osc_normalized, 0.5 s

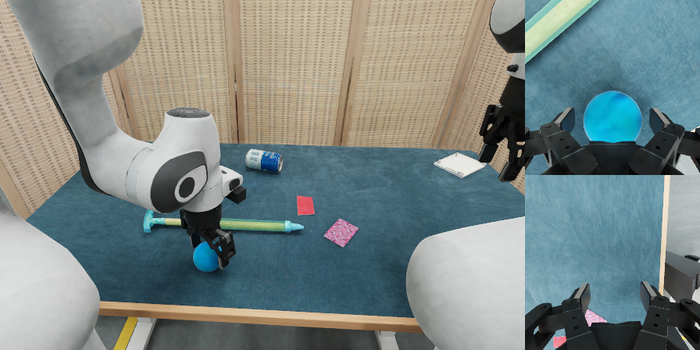R 317 -416 264, 0 0 -100, -100 2 0, 56. L 291 128 39, 0 0 -100, -62 -78 0, 85. Camera -156 -5 542, 84 3 -55, 3 -100 0

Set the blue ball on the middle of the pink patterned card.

[0.000, 0.000, 0.000, 0.000, 0.000, 0.000, -0.32, -0.004, -0.002, 0.000, 0.000, 0.000, 0.000, -1.00]
